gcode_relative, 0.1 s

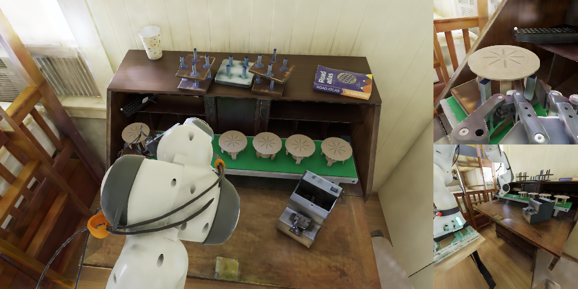R 706 37 135, 75 62 -24, 64 -77 -1, 26. Camera -18 -202 947, 64 -1 -77, -6 -100 -4

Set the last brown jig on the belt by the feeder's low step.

G91 G1 X0.0 Y0.3 Z-0.4 A0.0 B0.0 C0.0 S26.4
